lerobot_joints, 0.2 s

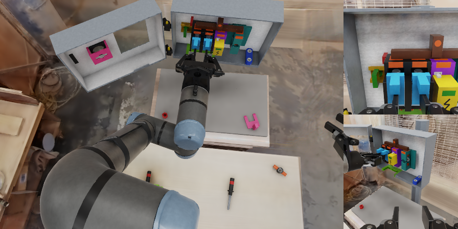R joints -80 -74 -146 13 113 -11, 448 -280 1215, 74 53 -41, 58 -82 0, 34. L joints -107 -128 -108 45 100 -2, 702 33 1127, 97 -10 -20, -10 -99 0, 31. Camera 247 80 1769, 35 5 -94, 5 -100 -3
{"right_j1.pos": -80.0, "right_j2.pos": -73.7, "right_j3.pos": -145.6, "right_j4.pos": 12.6, "right_j5.pos": 112.9, "right_j6.pos": -11.4, "right_grip.pos": 39, "left_j1.pos": -106.7, "left_j2.pos": -128.3, "left_j3.pos": -108.3, "left_j4.pos": 44.9, "left_j5.pos": 100.4, "left_j6.pos": -2.4, "left_grip.pos": 36}

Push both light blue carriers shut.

{"right_j1.pos": -80.0, "right_j2.pos": -73.7, "right_j3.pos": -145.6, "right_j4.pos": 12.6, "right_j5.pos": 112.9, "right_j6.pos": -11.4, "right_grip.pos": 39, "left_j1.pos": -106.7, "left_j2.pos": -128.7, "left_j3.pos": -107.8, "left_j4.pos": 44.5, "left_j5.pos": 100.4, "left_j6.pos": -2.4, "left_grip.pos": 36}
